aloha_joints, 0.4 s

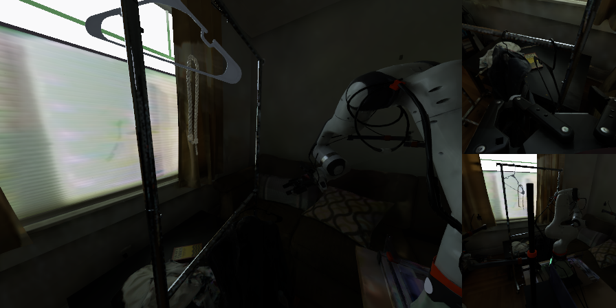R joints -25 25 -29 -127 89 109 35, 490 -313 442, 78 42 -47, 47 -88 0, 85. Camera 266 506 802, 59 -79 -18, -80 -60 0
[-0.434, 0.435, -0.498, -2.217, 1.559, 1.902, 0.604, 1.00]

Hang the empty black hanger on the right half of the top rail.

[-0.548, 0.803, -0.388, -1.850, 1.536, 1.720, 0.544, 1.00]
